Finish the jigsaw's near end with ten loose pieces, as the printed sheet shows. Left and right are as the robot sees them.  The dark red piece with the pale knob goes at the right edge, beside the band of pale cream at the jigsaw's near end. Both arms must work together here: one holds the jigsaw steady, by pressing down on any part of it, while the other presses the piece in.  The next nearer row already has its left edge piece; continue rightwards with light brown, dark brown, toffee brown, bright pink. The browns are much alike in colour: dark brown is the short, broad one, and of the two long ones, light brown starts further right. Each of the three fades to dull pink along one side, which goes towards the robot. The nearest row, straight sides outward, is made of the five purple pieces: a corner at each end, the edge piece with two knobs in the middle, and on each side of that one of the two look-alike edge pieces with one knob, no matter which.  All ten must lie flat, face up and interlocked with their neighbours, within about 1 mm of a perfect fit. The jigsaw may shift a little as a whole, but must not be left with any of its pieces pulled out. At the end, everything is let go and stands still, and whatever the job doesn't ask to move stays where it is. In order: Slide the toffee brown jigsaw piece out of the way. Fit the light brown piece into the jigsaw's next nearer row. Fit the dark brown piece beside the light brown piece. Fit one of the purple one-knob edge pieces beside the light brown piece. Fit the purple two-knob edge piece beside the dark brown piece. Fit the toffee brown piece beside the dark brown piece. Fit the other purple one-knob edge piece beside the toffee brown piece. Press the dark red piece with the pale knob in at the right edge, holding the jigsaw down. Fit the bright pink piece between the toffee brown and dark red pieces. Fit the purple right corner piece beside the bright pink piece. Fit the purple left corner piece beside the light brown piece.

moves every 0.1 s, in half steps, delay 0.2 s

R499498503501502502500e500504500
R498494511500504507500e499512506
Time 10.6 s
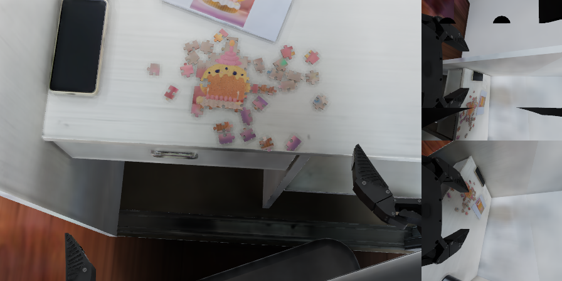C575 R555659303459528587590502543108e610603175 L443660268485526595599502514108e472609132

R493488523501510516500e498528511
R490482537503514524500e496542517
R484480546503518531500e495556525
R481480552502520537500e492566531
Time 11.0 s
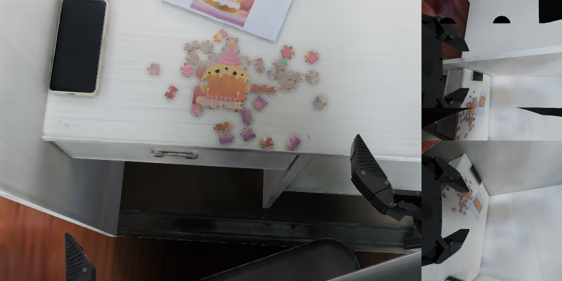C575 R555657308463523590593514535108e609609178 L443660268485526595599502514108e472609132

R474482557499520543500e488574541
R469488563497522547500e487580551
R458492565493520552500e483586563
R443498563488516555500e480586572
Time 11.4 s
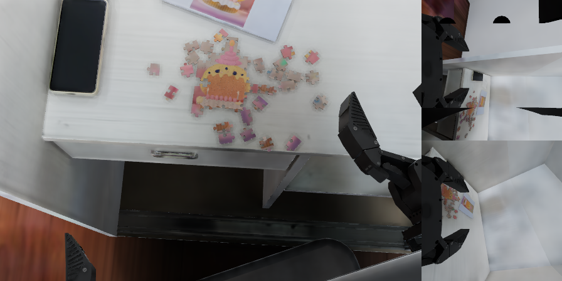C575 R552655318472516595590539520108e607621185 L443660268485526595599502514108e472609132

R427506561482512554500e476584582
R408514556478508552500e472582594
R387518551474502548500e468576606
R367520540467494545500e466568614
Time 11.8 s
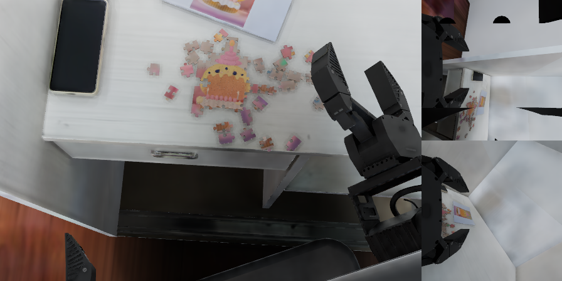C575 R539659330477520595569573502108e603637201 L443660268485526595599502514108e472609132

R352518528464488540500e463558621
R342518513464482533500e461546629
R339518496462476522500e462534634
R342520480460470511500e460520635
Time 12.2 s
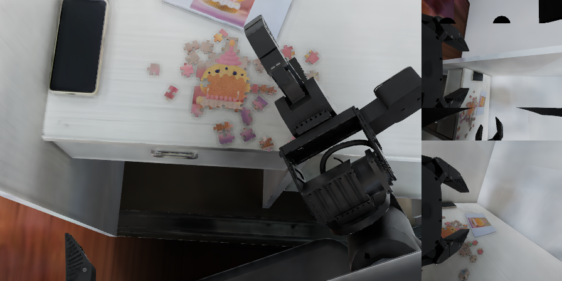C575 R506667334460541582545587478108e595649227 L443660268485526595599502514108e472609132

R355516467460468504500e460506635
R379520456463466495500e462492634
R404522450466466484500e467480630
R433528448468468476500e466470626
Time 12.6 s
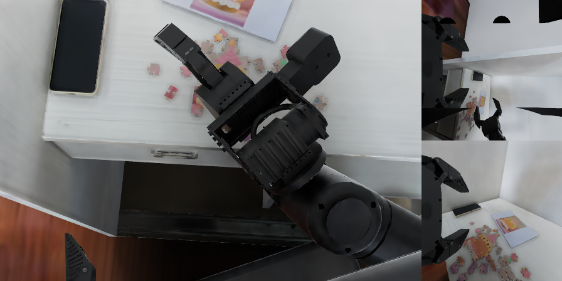C575 R479674324445564553552577462108e587650253 L443660268485526595599502514108e472609132

R460524452472472471500e468460618
R491526460475474464500e473452610
R512520471476478463500e476444601
R534516483480484461500e480440591
